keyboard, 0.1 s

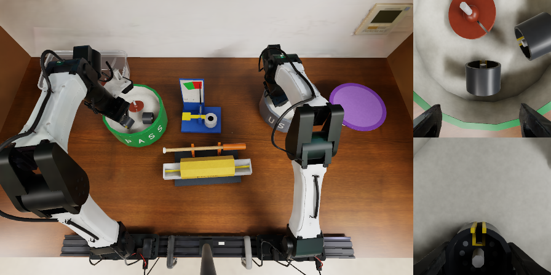R 278 722 468, 39 91 15, 34 1 -94, 45. L -289 629 354, 3 99 15, 89 4 -45, 62. Camera 785, 0 92 39, 100 0 0

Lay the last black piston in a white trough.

R> d1 r9 w1 i1 x12
